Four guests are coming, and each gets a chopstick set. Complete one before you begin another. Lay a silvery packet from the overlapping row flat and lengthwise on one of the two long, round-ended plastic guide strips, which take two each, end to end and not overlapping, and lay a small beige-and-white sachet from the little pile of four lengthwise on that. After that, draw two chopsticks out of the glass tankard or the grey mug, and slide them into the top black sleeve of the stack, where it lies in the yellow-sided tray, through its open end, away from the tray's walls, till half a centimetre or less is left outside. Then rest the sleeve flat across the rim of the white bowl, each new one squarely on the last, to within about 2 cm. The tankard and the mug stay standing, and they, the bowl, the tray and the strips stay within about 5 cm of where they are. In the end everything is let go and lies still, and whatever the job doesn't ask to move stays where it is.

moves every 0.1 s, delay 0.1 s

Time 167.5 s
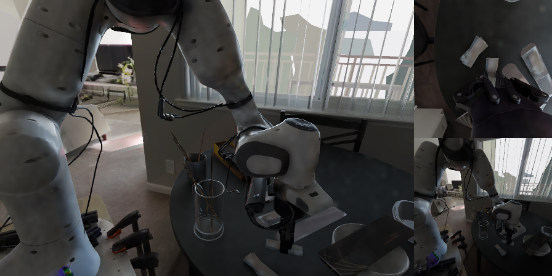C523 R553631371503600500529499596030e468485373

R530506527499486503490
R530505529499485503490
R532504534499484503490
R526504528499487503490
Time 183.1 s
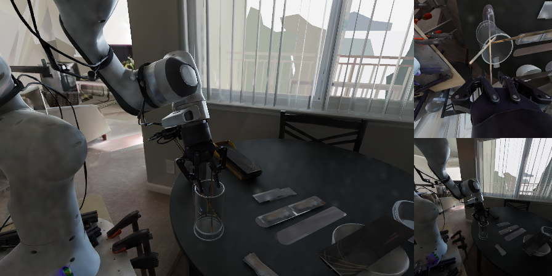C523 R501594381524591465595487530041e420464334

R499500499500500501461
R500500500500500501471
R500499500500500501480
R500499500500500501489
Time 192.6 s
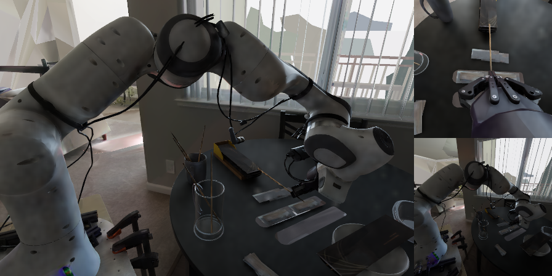C523 R573624417473580553590500544005e486511379

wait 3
R498506499
R497510499
R496513499500501499496
R496514500
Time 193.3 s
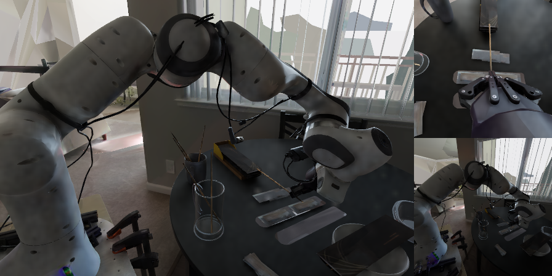C523 R572625417473580553590501544004e486511379

R497512500
R498509503
R499508506
R500506507
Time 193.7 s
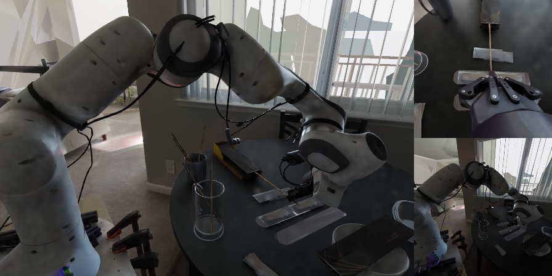C523 R570628417473581553590501544004e485511380

R501504507
R502503505
R503502504
R503502503
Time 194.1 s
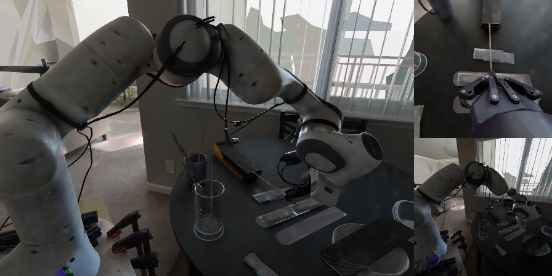C523 R569629418473581552590501544004e485511380

R504502502
R503502502
R502502501
R502502500
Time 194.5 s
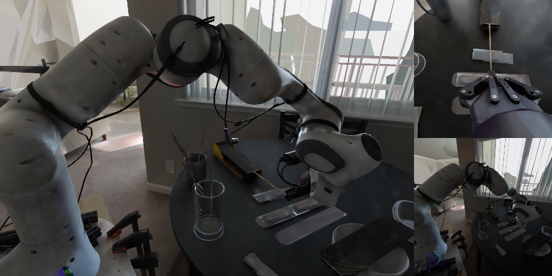C523 R570629419474580553590500544004e485511380

R501502500
R501502500
R501502499
R501501499
hold
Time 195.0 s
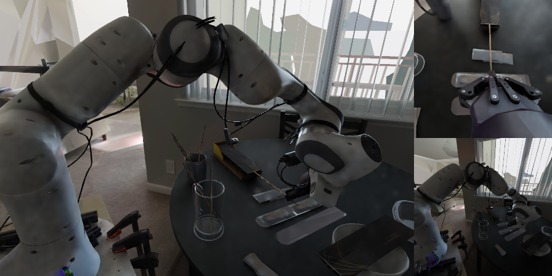C523 R570629419474580554590500543004e485511380

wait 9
R500502501
R499503502
R499503502
R499503502
R500502502
R500501502
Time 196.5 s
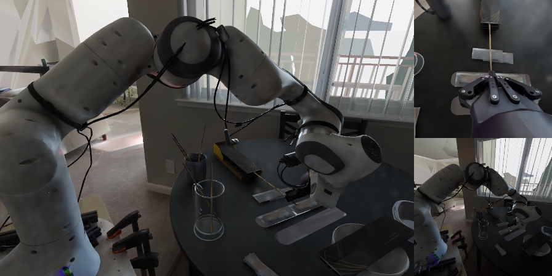C523 R570630419474580554590500544004e485512381

R500500502
R500500502
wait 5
R499500501
R499500502
hold
hold
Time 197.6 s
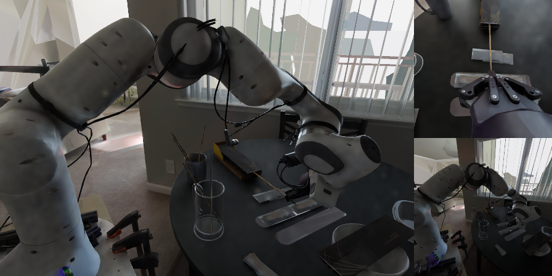C523 R570630420474580554590500544004e485512381

hold
hold
hold
R500501500
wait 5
R499501500
R498501501
R498501501
R499501501
hold
hold
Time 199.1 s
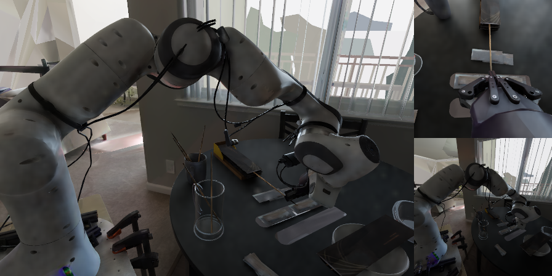C523 R570630421474580554590499544004e485512381

hold
R498501501
R498501502
R498501502
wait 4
R499500501
R498500502
R498499504
R497499505
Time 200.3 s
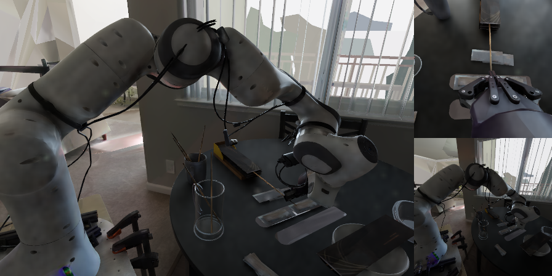C523 R569631421474580554590500544004e485512381

R497498504
R498498502
R499497501
R499497500
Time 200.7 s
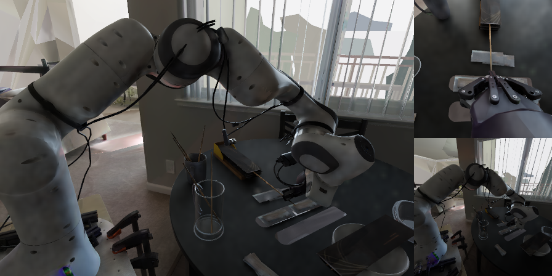C523 R569631422474581553590500544004e485512382

R500497500
R500496500
R500496500
R500496500
R500496500
R500496500
R499497500
R499498500
hold
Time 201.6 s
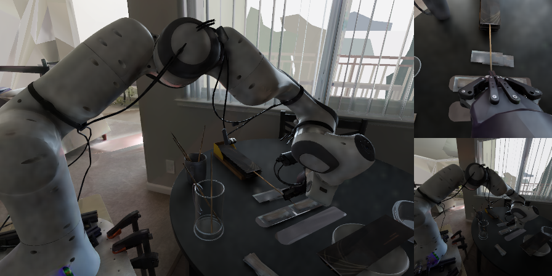C523 R569631423475581553590500544004e485512382

hold
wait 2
R499500501
R499499502
R499499503
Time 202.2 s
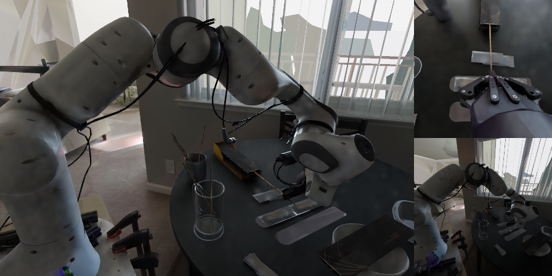C523 R568631423474580554590500543004e485511382

R499499503
R499499502
hold
hold
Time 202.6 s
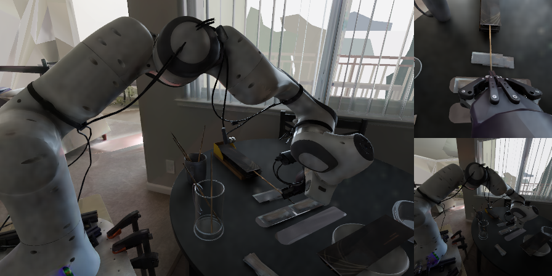C523 R568630423474580554590500544004e484511382

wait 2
R500498501498501500496
R500496501497501499496
R499496502496500499496
R497497503496500498496
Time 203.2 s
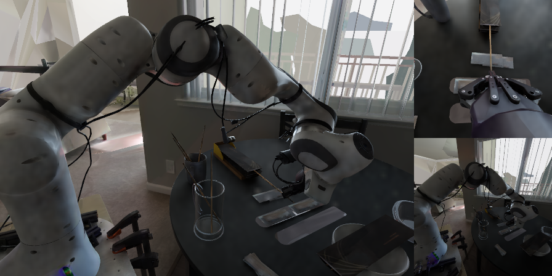C523 R568629424475580554590500543004e484511382

R495499505496499499496
R493500506497499499496
R493501508497499500496
R493502509
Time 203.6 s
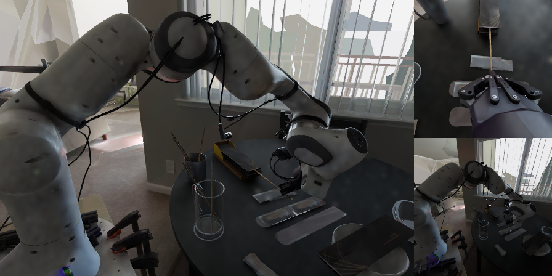C523 R567629427476581553591499543004e483509384

R495502506
R495502506
R496501506
R496501506
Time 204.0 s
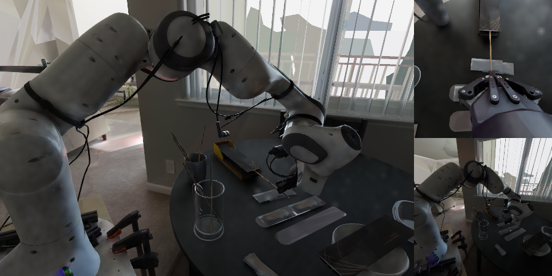C523 R565629430475582552590500543004e481509385

R496501507
R496501507
R496501507
R497500506
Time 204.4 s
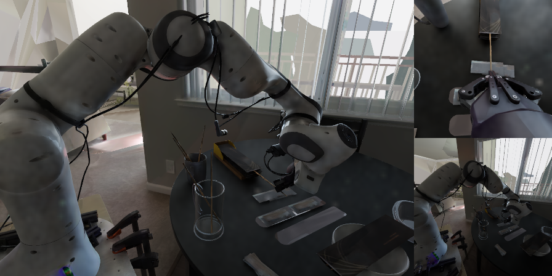C523 R564629432475582552590500543004e481508386

R498500503
hold
hold
hold
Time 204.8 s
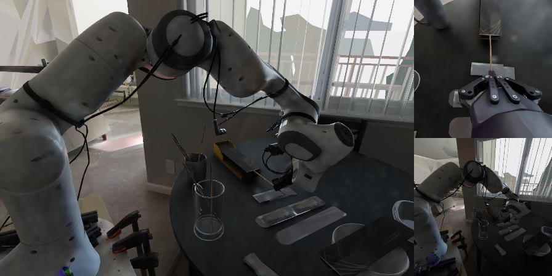C523 R563629433475582552590500543004e480508387

hold
R500501499499500499520
R500501499499500499520
R504504489498499499518
R509507479496499498509
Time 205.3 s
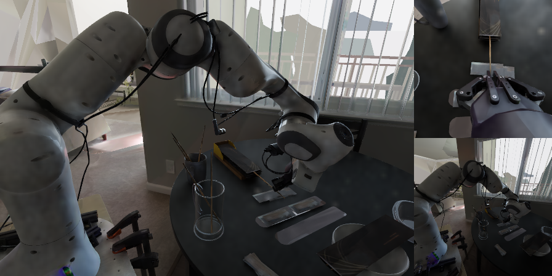C523 R563629433476582551590500543020e480508387

R513510469494499498500
R514512465493499497500
R513512470494499498500
R512513475495498498500
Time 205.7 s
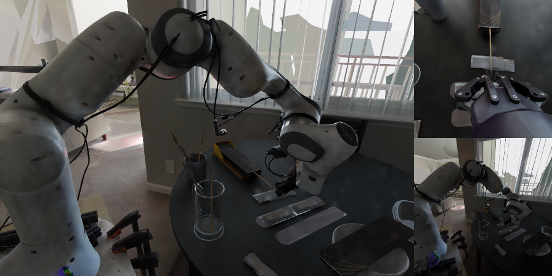C523 R566630427478585548591500542024e480508386

R510513478496498499500
R510514480496498499500
R510513482496497499500
R510512484497497499500
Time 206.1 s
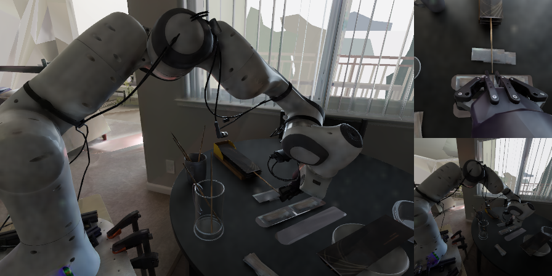C523 R568632421480587545591500541024e481508385

R510511487497497499500
R509512491498497499500
R508514495499497499500
R507515497499497499500
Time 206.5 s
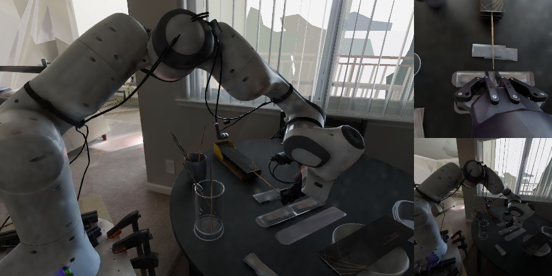C523 R568633419480588543591501541024e481509385

R507514498499497499500
R508512499499497499500
R508510499500497499500
R508508500500497499500
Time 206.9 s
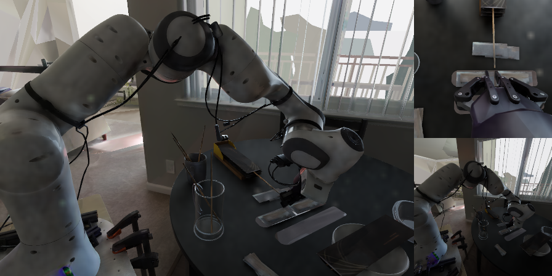C523 R568634418480588543591501541024e482510385

R508508500500497499500
R508508500500497499500
R507507499500497499500
R505506498
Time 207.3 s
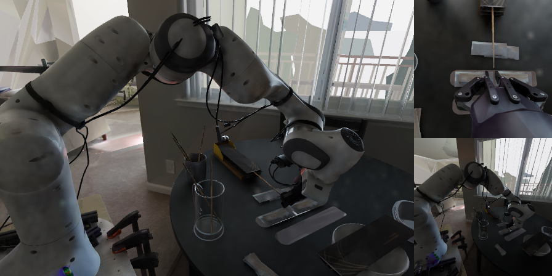C523 R569635419480588542591500542024e482511386

R503503498
hold
R499498500
R498497501
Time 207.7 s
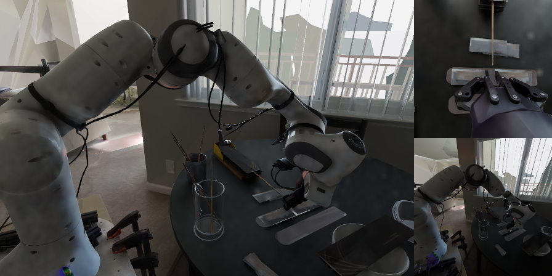C523 R571637418481589542590500543024e483513386

R497497501
R496497501
R497498500
R497498500
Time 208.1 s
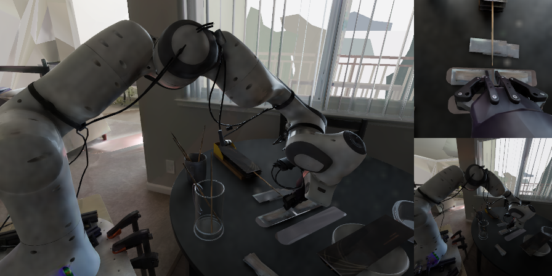C523 R571637418480589542590500543024e483513385

R498498500
R498498500
R499498500
R499498500
R499498500
R499498500
R499498500
hold
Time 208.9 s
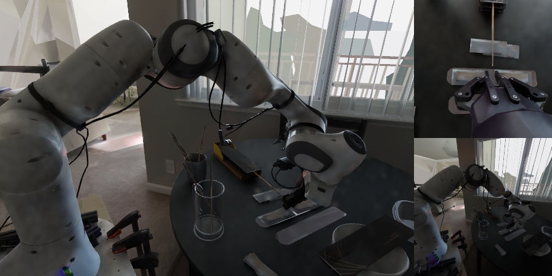C523 R571637418480588542590500544024e483513385

hold
hold
R498500499
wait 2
R499500503500500500476
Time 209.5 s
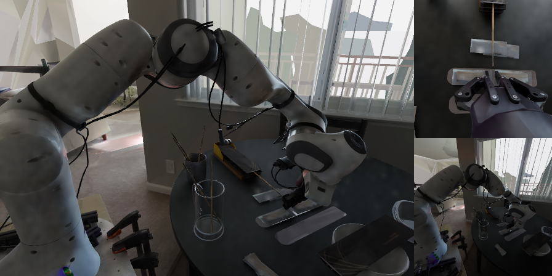C523 R570637418480588542590500543024e483513385

R498500507500500500476
R497500511500500500479
R496500512499500500489
R495500514
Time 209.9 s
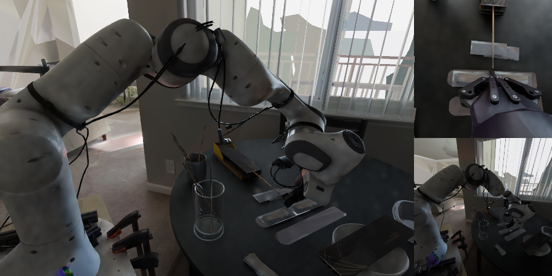C523 R570636420479588543590500544001e483512385

R495499515
R494499517
R493500517
R493500518
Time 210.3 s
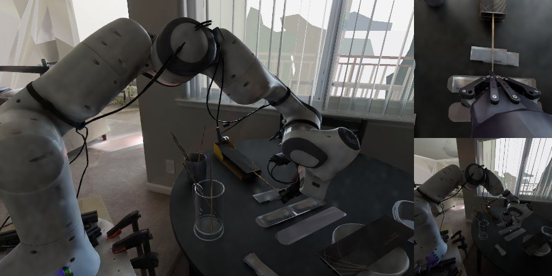C523 R567635424478587543590501544000e482512387

R494501517
R495502516498502498500
R496502514498502497500
R497502512498502497500
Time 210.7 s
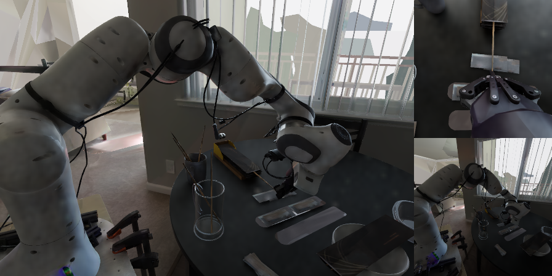C523 R565635429477587543589502545000e481511388

R500502508498502497500
R500502507499502498500
R501502507499502498500
R501503507499502498500
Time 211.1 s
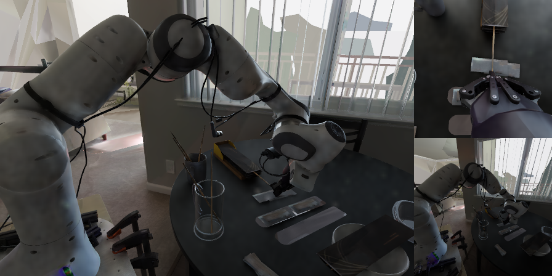C523 R563635432477588543589501545000e479510389

R501503508498502497500
R501503508498502497500
R501503506498502497500
R502503504498502498500
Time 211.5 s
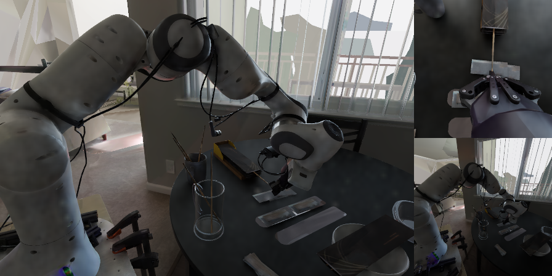C523 R562635434477588543589501545000e479510390

R503503502498502498500
R504503501498502498500
R504503501498502497500
R504503501498502497500
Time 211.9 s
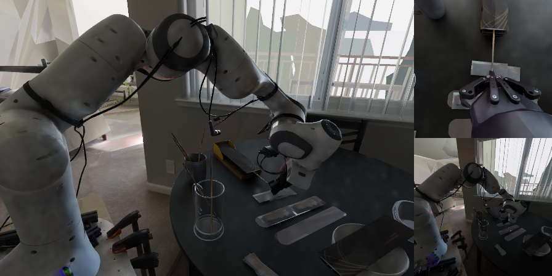C523 R562635434477588542589501545000e479509390

R503502501
R502501501
hold
R502500498
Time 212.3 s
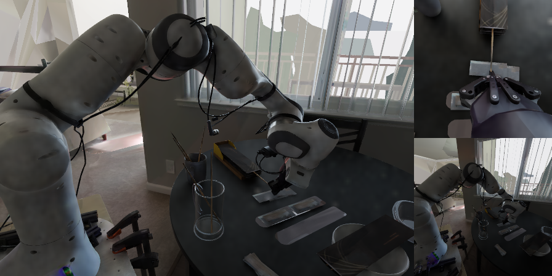C523 R562635435480589541590500544000e478509391

R501500498
hold
hold
hold
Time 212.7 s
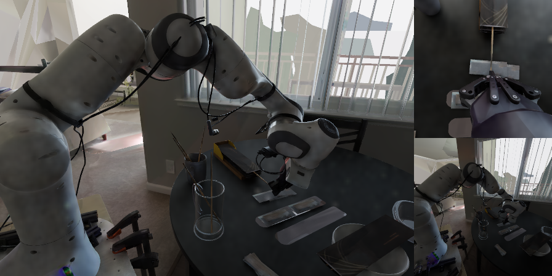C523 R563635434480589541590500543000e478509391

R500499502
hold
hold
hold
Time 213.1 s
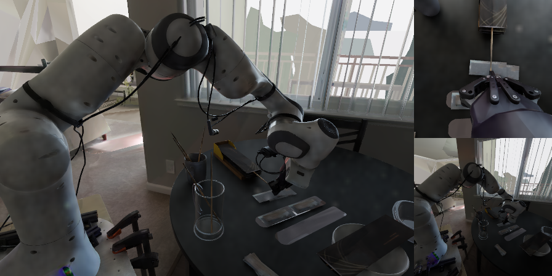C523 R563635435480589541590500543000e478509391

R499500500500501500500
R499500501500503500500
R497499505497503499500
R496499509494503498500
R494498513492502497500
R493498514491501497500
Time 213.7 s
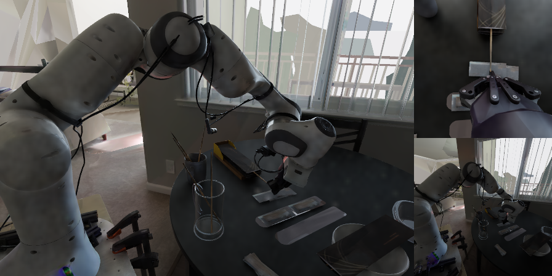C523 R562635436483590540591499541000e476509393

R492499512490501497500
R493499509489500497500
R494500507489500497500
R495500507489500497500
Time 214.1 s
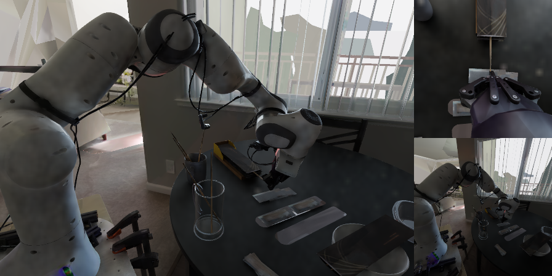C523 R560634442486593534591499540000e472508398

R495500507490500497500
R496500506490500497500
R497500503492500498500
R498501503492500498500
